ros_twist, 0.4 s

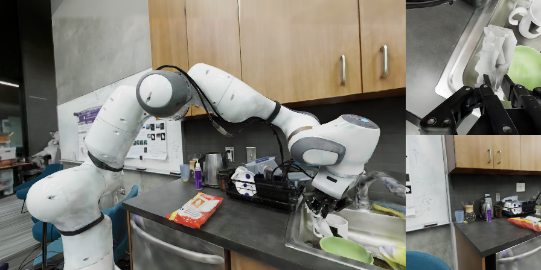R 473 -525 231, 42 25 -87, 44 -90 -5, 24. Camera -175 -526 524, 82 57 -2, 57 -82 -6

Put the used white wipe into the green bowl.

twist: {linear: {x: 0.065, y: -0.069, z: -0.074}, angular: {x: -0.01, y: 0.00, z: 0.01}}
gripper: {position: 0.012}
